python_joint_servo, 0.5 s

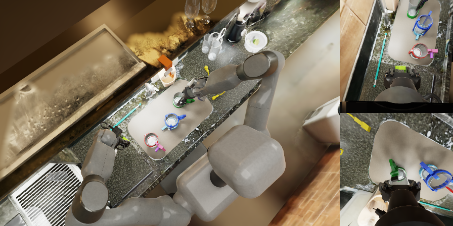R joints 76 60 -141 117 -46 14 -9, 456 -202 66, 32 15 -94, -47 88 -2, 89. L joints -80 -59 139 -106 -81 19 32, 435 230 121, 8 -20 -98, -96 -28 -2, 48. Camera 132 133 1272, 23 -18 -96, -62 -79 0
right.servo_j([1.333, 1.043, -2.468, 2.039, -0.807, 0.238, -0.164])
right.gripper.move(0.089)
left.servo_j([-1.403, -1.037, 2.424, -1.854, -1.412, 0.331, 0.561])
left.gripper.move(0.048)

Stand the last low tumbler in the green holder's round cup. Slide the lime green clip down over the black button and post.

right.servo_j([1.362, 1.041, -2.470, 2.048, -0.801, 0.258, -0.161])
left.servo_j([-1.485, -1.027, 2.435, -1.892, -1.397, 0.330, 0.606])
left.gripper.move(0.004)
